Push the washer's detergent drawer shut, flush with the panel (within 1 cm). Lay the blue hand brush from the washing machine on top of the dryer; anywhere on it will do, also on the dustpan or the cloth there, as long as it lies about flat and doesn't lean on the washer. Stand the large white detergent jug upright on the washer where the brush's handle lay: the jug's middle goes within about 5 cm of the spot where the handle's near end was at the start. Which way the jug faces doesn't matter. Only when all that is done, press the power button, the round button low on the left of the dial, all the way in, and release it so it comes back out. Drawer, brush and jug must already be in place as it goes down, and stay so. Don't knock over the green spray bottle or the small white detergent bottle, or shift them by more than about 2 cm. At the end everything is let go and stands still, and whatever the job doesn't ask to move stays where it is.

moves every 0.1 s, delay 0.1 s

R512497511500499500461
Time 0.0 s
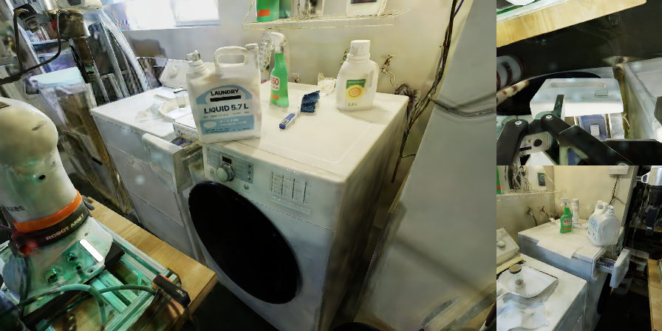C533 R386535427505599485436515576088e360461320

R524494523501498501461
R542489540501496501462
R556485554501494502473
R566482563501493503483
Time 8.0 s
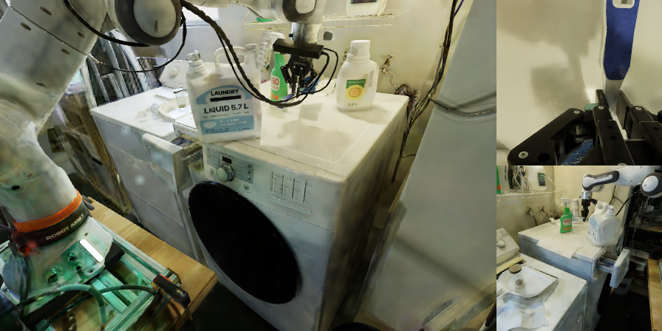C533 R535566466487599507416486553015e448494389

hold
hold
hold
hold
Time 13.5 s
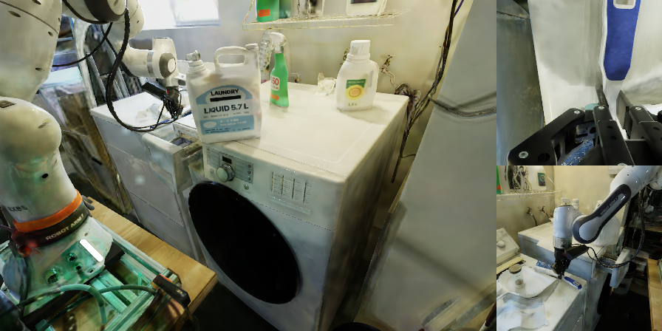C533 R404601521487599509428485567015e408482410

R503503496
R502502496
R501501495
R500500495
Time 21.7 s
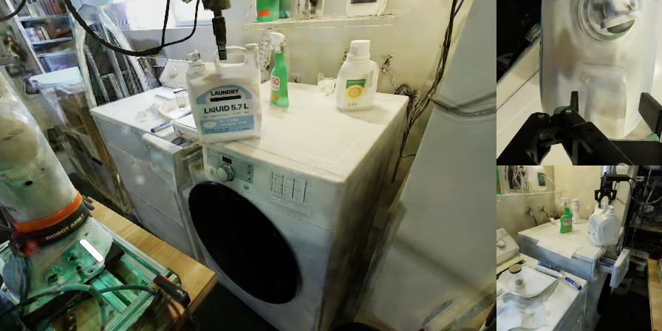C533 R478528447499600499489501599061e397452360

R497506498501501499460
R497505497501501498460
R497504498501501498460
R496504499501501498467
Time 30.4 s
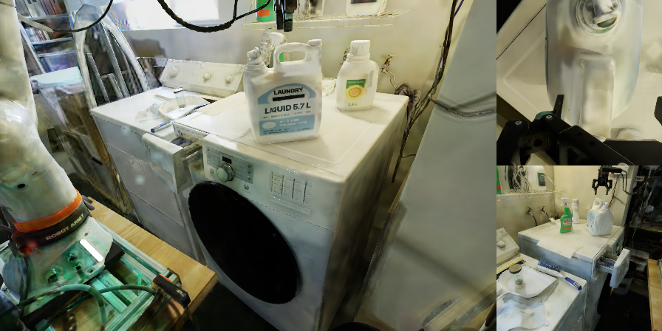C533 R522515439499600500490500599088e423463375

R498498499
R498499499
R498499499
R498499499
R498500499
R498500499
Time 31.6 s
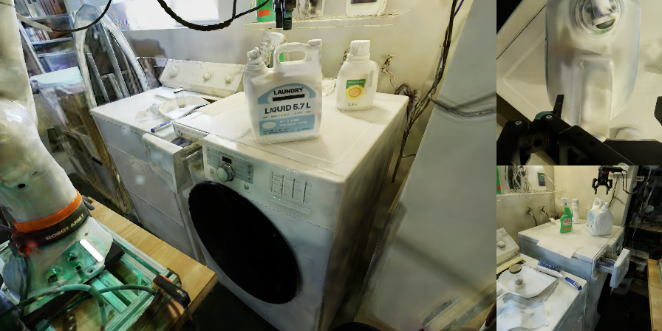C533 R522514439500600500490499599088e422463374

hold
hold
hold
hold
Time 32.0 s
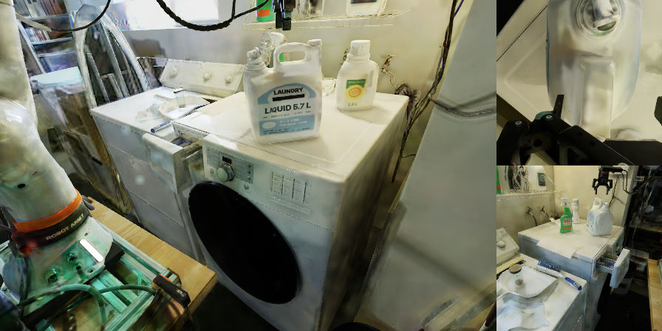C533 R522515439500600500490500599088e422463374

hold
R488496498500498500500
R474493496500495500500
R452489492500492500500
R435487489501489500500
R422493486501486500500
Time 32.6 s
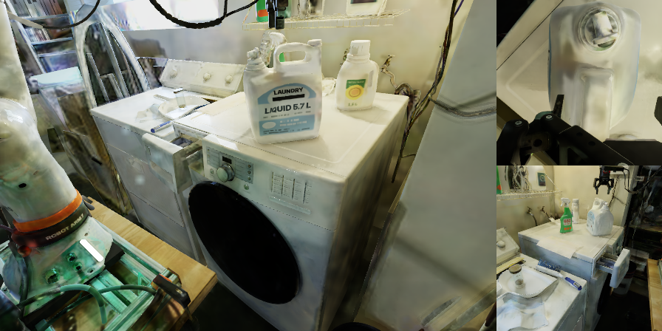C533 R515513438499600499487501599088e417460371

R414501483501485500500
R413518481501484500500
R414532481501483500500
R418545481501483499500
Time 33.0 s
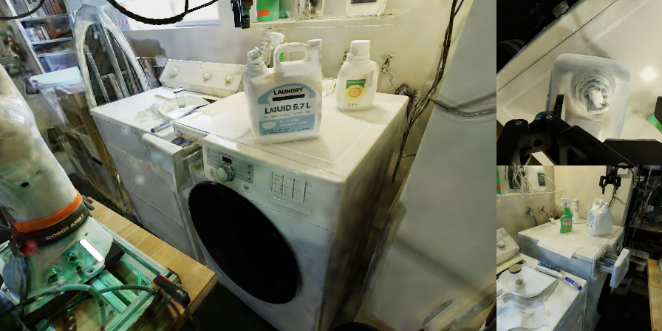C533 R491512434497600499475500597088e400453360

R421553481501483499500
R424556482501483498500
R427557483502483498500
R429556485502484498500
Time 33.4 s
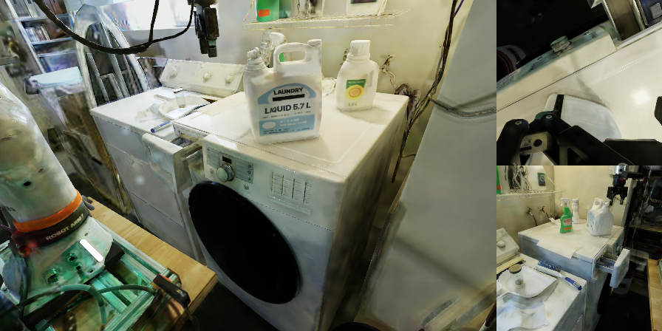C533 R468527429496600497461501592088e385451348

R430556487503484498500
R431555489503484499500
R431555490504485499500
R432554491504485500500
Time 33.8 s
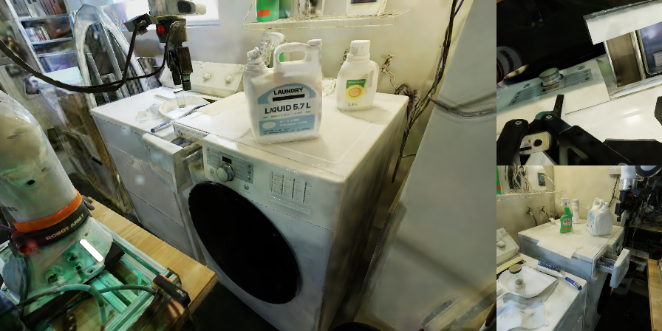C533 R447546424496600495448503585088e375453338

R433554491504485499500
R434553492504485499500
R435553492504486499500
R439553495504487499500
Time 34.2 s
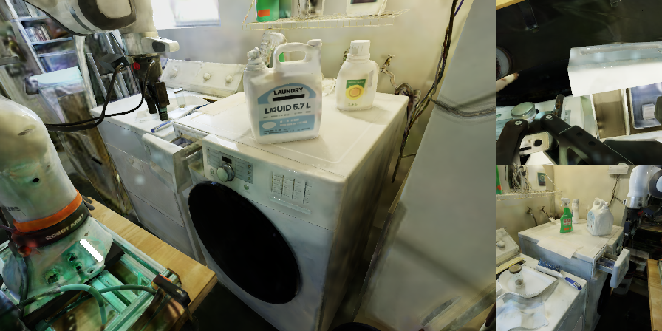C533 R426564420497600494436503577088e369456329

R443553497504487500500
R456550503504491500500
R467547508504493500500
R479542514503497500500
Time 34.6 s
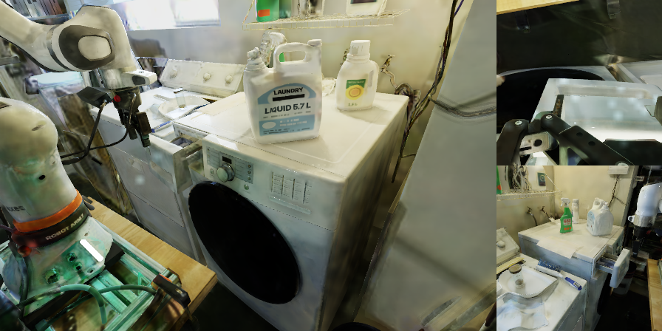C533 R410581417498600495427502568088e369457325

R485540518
R492537525502500500500
R497535532503501500500
R506526539504501499500
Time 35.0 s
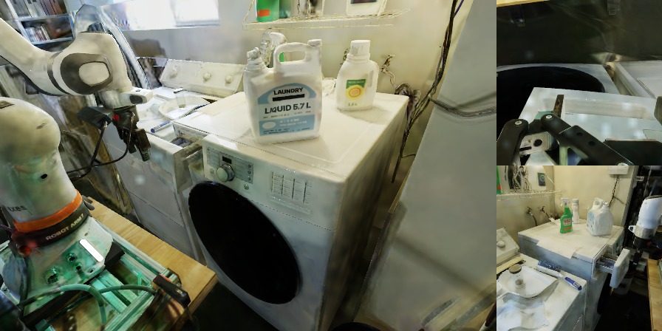C533 R406593418500600498425502566088e373454333

R513517543505501498500
R522508547505501497500
R528503550506501496500
R530501550506501496500
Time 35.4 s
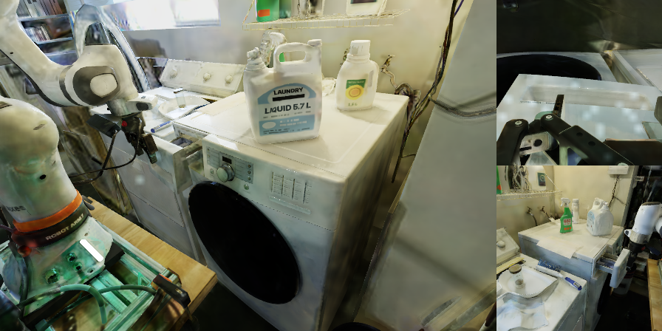C533 R409598426504600503425501566088e378452346

R530501550506501496500
R532500552507501495500
R534499554508501495500
R535499556508501495500
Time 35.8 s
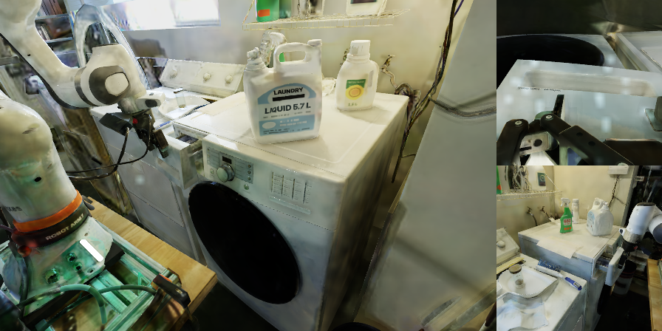C533 R416598434510599508425502567088e382451355

R535498557509500496500
R533498554508500497500
R530497550508500497500
R522497541506501499500
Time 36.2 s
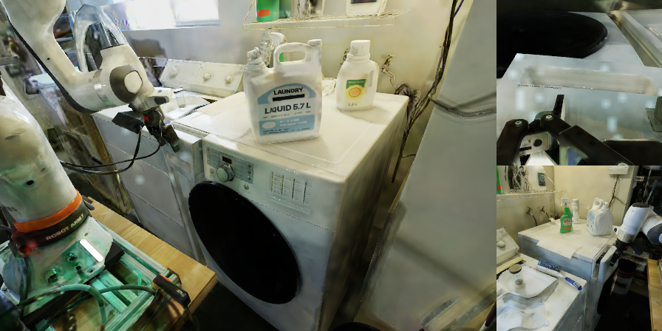C533 R423598443516598513425503567088e387452362

R516497533505501500500
R511497528504501501500
R509496525504500501500
R508496523504500501500
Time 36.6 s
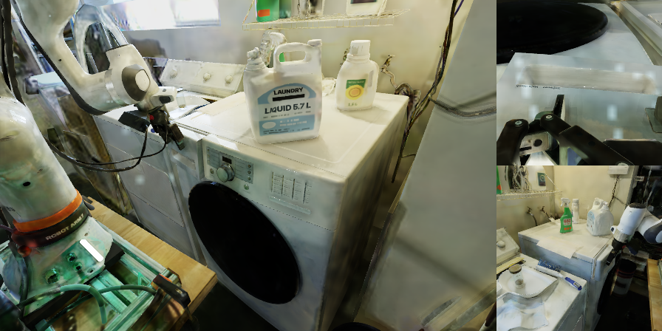C533 R426599447517597515426502567088e391452365

R508496523503500501500
R508496521
R506497517
R504498510
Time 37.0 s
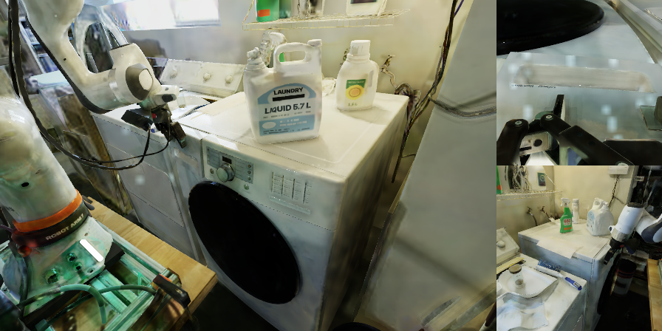C533 R427598451516597517426500568088e393453367

R502499504
hold
R500499498
R501499498
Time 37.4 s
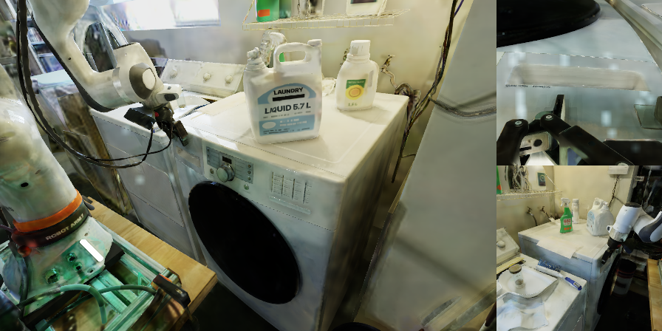C533 R428598453515597518427499568088e394453368

R501499498
R501499498
R501499498
R501499498
R501499498
R501499498
R501499498
R494499489
R488500481
R488502469499500500460
R488504457499501500460
R501508448499502500460
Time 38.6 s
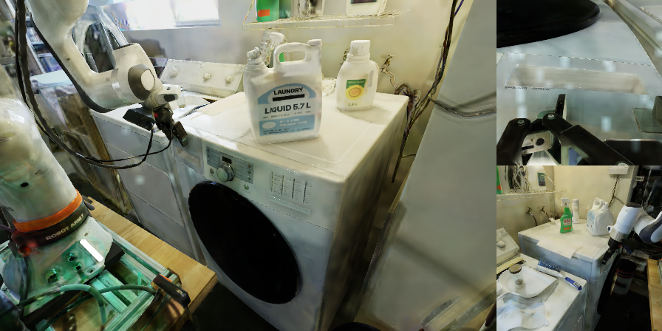C533 R427599452515597518425499566080e394453368

R515510444499503499460
R529513441499503499460
R537516440499504499460
R540518439500504499460
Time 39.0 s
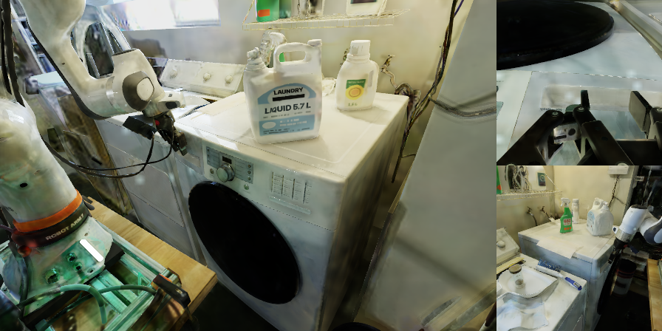C533 R432601441515597518426499567040e394453365

R539520440500504500465
R533522445500504501475
R527522452500504502485
R518519463500504502495
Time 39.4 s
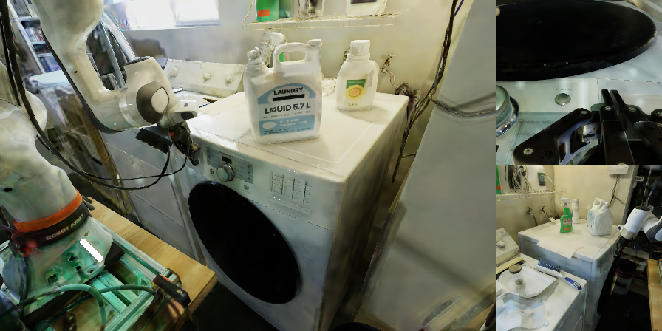C533 R448605425517597517426501567003e401453364

R513516472501505501500e537509497
R504512484501505501500e527507499
R499509492501504501500e518505501
R496507496501504502500
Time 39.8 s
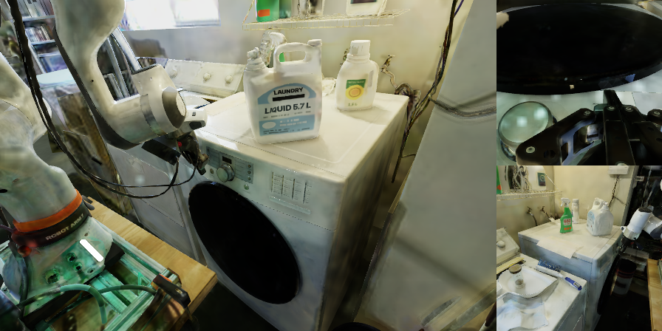C533 R454608417518597517426501568000e410455362

R494505498501504502500
R491503500501504502500
R489502499500503502500
R489501499500503501500
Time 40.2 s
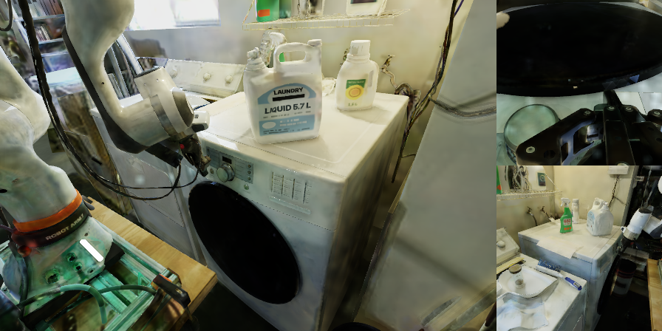C533 R455610417518597518427501569000e413456362

R490501498
R492501497
R495500496
R498500496
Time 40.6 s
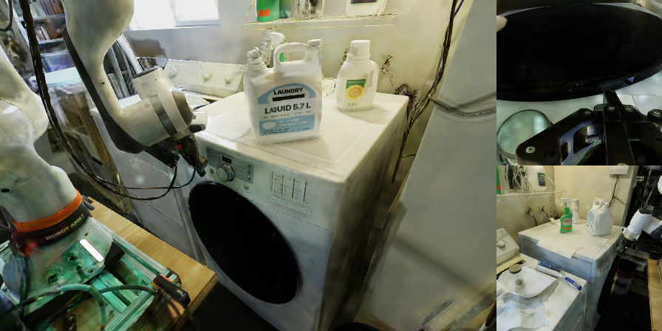C533 R453610417517597517429500570000e413456363

R500499497
R501498498
R501498499
R501498499
